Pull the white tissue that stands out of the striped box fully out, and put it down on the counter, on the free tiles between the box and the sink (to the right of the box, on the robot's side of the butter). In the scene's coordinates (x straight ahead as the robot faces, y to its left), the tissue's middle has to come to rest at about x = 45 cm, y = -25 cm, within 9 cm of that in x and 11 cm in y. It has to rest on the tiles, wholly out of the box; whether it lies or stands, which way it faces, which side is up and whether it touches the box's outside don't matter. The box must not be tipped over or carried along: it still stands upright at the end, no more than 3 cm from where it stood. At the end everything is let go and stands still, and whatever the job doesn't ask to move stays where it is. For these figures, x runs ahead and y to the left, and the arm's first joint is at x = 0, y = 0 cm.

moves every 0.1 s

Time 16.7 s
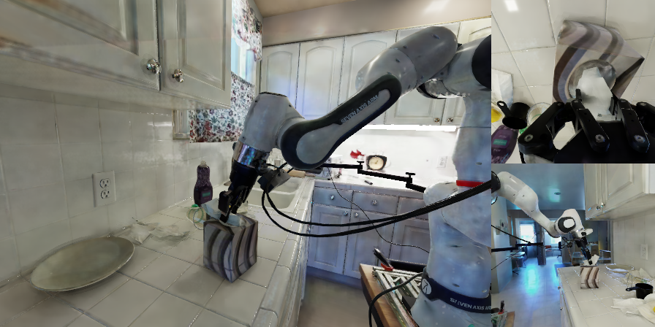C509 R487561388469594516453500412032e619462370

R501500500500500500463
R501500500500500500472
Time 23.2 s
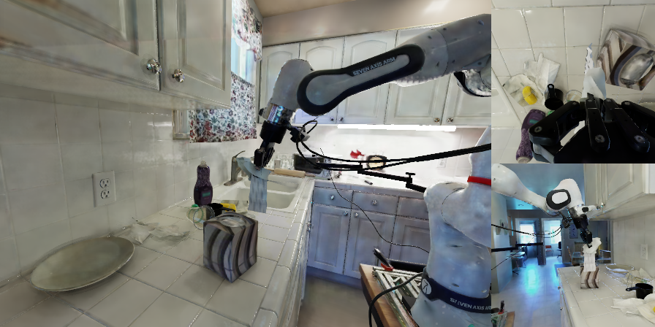C509 R509536415471595512461500408005e640461367

R521524523501498503496
R521526523502497503496
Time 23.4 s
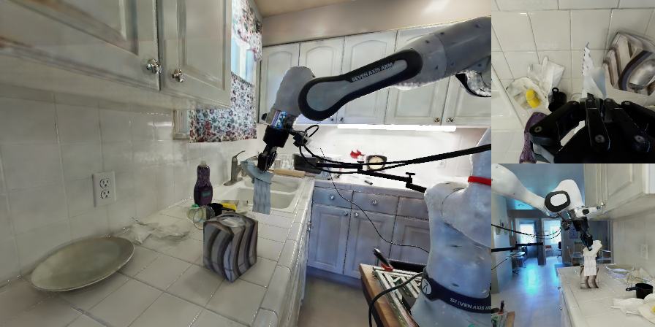C509 R511538417471595512461500408005e641461368

R524529526502497503496
R520524521501497503496
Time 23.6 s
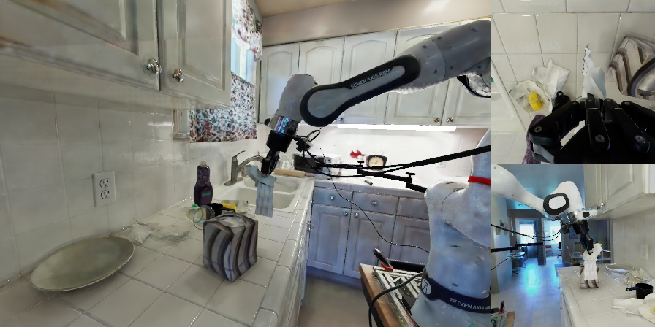C509 R514542421471595512462500407005e642461368

R520524522501497503496
R521525523502497503496
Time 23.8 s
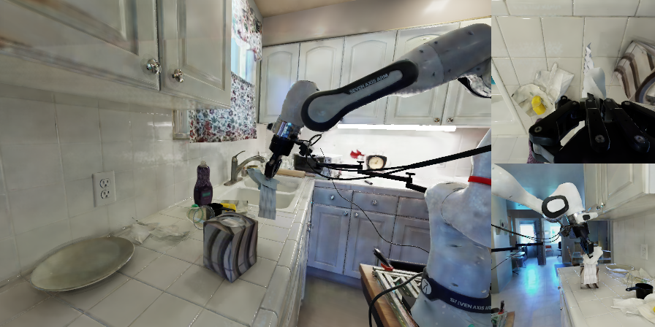C509 R518546425471595511464500407005e643461368

R524528526502497503496
R519523521502498503496
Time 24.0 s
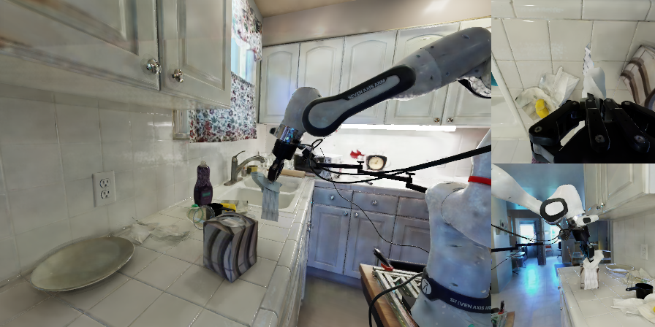C509 R521550429471595511464500407005e643461369

R520524522501498503496
R520525523502497503496
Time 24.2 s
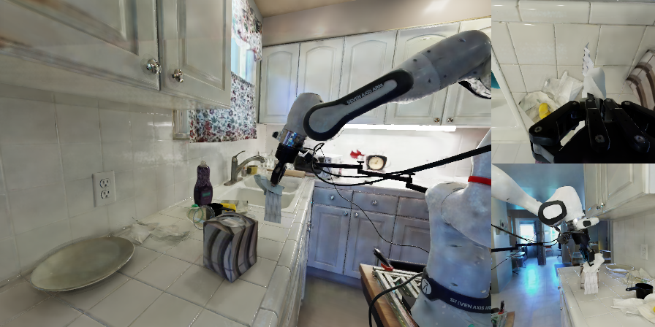C509 R524553432470595510465499406005e644461370

R523528527502497503496
R518523522502498503496
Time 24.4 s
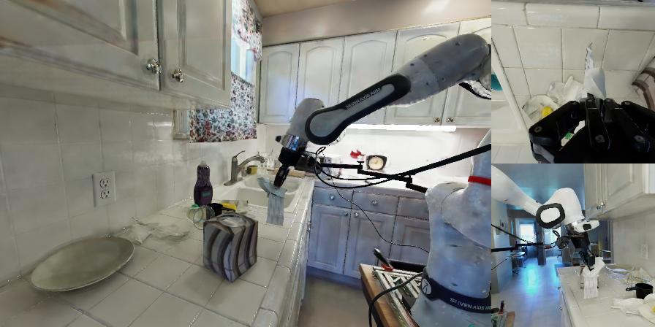C509 R528557436470595510466499406005e644461370

R517525524502498503496
R515528526502498502496
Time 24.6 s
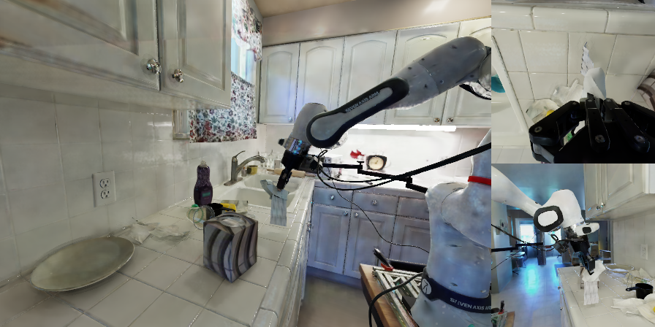C509 R530560439469595510467499406005e644461371

R512526524502498502496
R512529528
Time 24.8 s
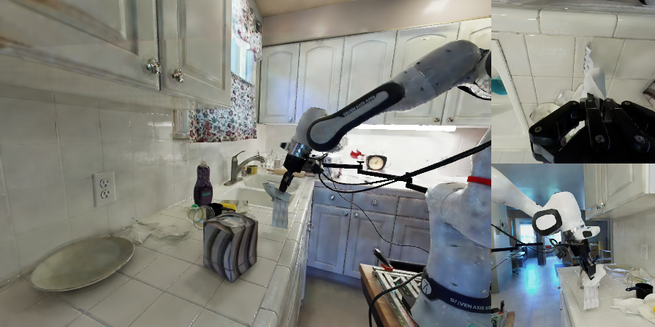C509 R533563442469595509468498405005e643461372

R511531531
R511534535
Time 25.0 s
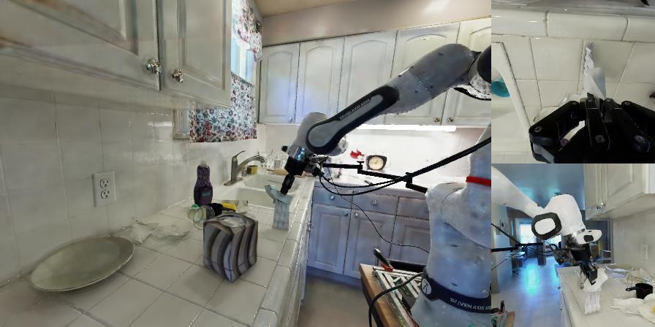C509 R535567446469595509468498405005e641461374

R511537537
R511538538
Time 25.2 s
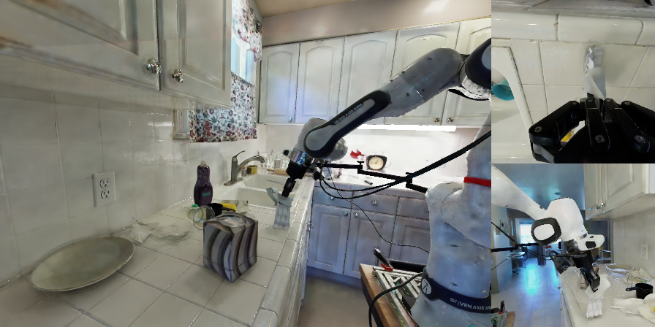C509 R537572451468594509468498405005e638461376

R509536536
R505528528503499500496
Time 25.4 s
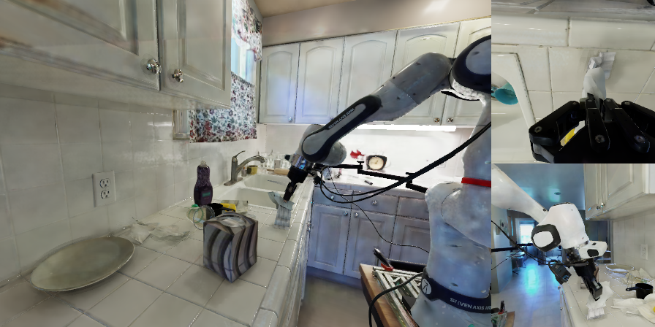C509 R539576455468594508468497405005e636461378

R502523526503499500496
R500519525503500500496
